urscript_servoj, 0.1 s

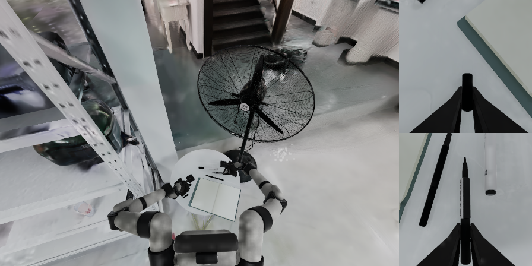R joints -37 38 -47 -68 8 2 -59, 507 -158 15, 5 58 -81, 100 -10 -1, 12. L joints -37 55 -68 -108 35 28 -3, 417 107 22, 41 -42 -81, -83 -54 -14, 12. Camera -73 2 1182, 64 1 -77, -3 -100 -3
servoj([-0.6533, 0.6604, -0.8233, -1.1950, 0.1343, 0.0281, -1.0259]) # right
rq_move(221) # right
servoj([-0.6417, 0.9515, -1.1881, -1.8843, 0.6106, 0.4805, -0.0471]) # left
rq_move(220) # left

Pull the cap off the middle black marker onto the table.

servoj([-0.6516, 0.6594, -0.8206, -1.1923, 0.1334, 0.0234, -1.0259]) # right
rq_move(255) # right
servoj([-0.6407, 0.9506, -1.1880, -1.8831, 0.6096, 0.4793, -0.0471]) # left
rq_move(255) # left
